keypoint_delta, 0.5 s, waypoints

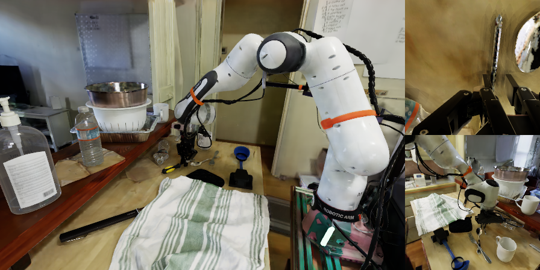R -73 502 854, -14 98 -15, 71 -1 -71, 23. Camera 519, 1 38 93, 100 -4 0

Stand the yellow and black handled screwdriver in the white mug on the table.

R499502502502499499495500504
